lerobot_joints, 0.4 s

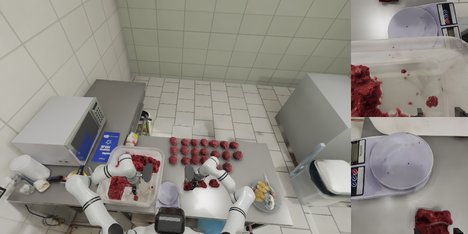R joints 56 87 -107 -80 -105 -95 134, 353 -110 66, 0 26 -97, 100 1 0, 59. L joints -60 -56 110 106 79 104 -155, 269 218 172, 0 0 -100, -100 6 0, 56. Camera -41 -12 1200, 65 3 -76, 7 -100 2
{"right_j1.pos": 55.8, "right_j2.pos": 87.2, "right_j3.pos": -107.2, "right_j4.pos": -80.1, "right_j5.pos": -105.1, "right_j6.pos": -94.8, "right_j7.pos": 134.2, "right_grip.pos": 89, "left_j1.pos": -59.5, "left_j2.pos": -55.8, "left_j3.pos": 110.3, "left_j4.pos": 106.2, "left_j5.pos": 78.9, "left_j6.pos": 104.2, "left_j7.pos": -155.5, "left_grip.pos": 86}

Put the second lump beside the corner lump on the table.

{"right_j1.pos": 57.5, "right_j2.pos": 83.9, "right_j3.pos": -104.9, "right_j4.pos": -81.2, "right_j5.pos": -102.1, "right_j6.pos": -98.3, "right_j7.pos": 135.1, "right_grip.pos": 90, "left_j1.pos": -59.5, "left_j2.pos": -55.8, "left_j3.pos": 110.3, "left_j4.pos": 106.2, "left_j5.pos": 78.9, "left_j6.pos": 104.2, "left_j7.pos": -155.5, "left_grip.pos": 88}
